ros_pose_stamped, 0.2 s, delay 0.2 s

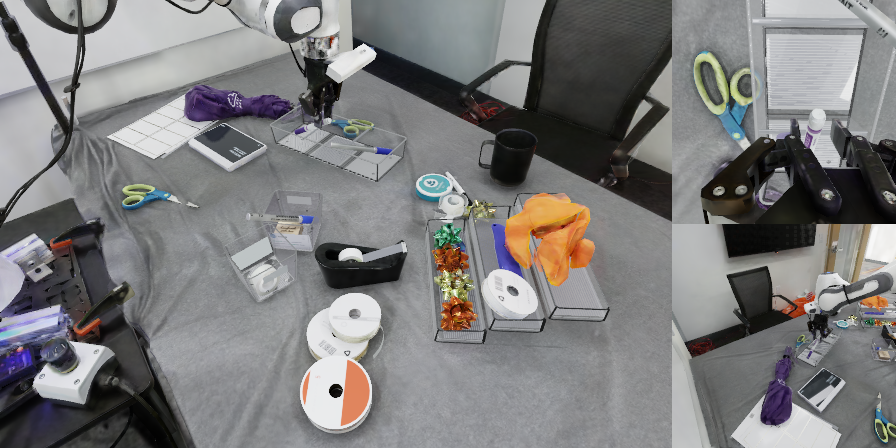R 758 94 77, -1 6 -100, -95 -30 -1, 37. Camera 259 -741 612, 38 63 -67, 82 -57 -7
pose: {position: {x: 0.7578, y: 0.0944, z: 0.0774}, orientation: {x: -0.805, y: 0.592, z: 0.024, w: 0.021}}
gripper: {position: 0.0372}

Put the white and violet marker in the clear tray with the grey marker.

pose: {position: {x: 0.7566, y: 0.0946, z: 0.1483}, orientation: {x: -0.805, y: 0.593, z: 0.028, w: 0.018}}
gripper: {position: 0.0568}
